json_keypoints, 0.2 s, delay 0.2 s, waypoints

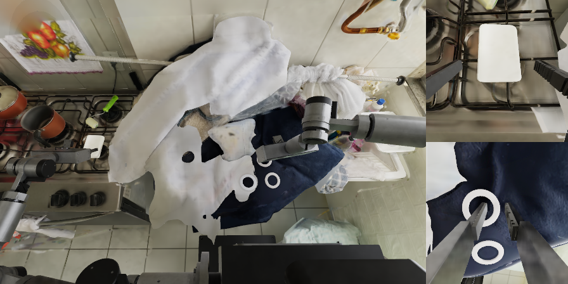R 388 -59 207, 28 2 -96, 18 -98 3, 24. L 466 718 100, 57 2 -82, 0 -100 -3, 92. Camera 83 159 893, 47 0 -88, 0 -100 0
{"right": {"points": [354.2, -61.5, 322.4, 384.2, -37.1, 206.7, 392.2, -80.2, 208.0]}, "left": {"points": [397.5, 715.8, 198.7, 466.0, 662.2, 98.9, 466.4, 773.9, 101.8]}}

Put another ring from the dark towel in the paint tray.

{"right": {"points": [355.0, -61.8, 310.6, 385.1, -37.9, 194.8, 393.2, -81.0, 196.4]}, "left": {"points": [396.8, 716.0, 198.0, 466.2, 662.1, 98.9, 466.2, 774.0, 101.3]}}
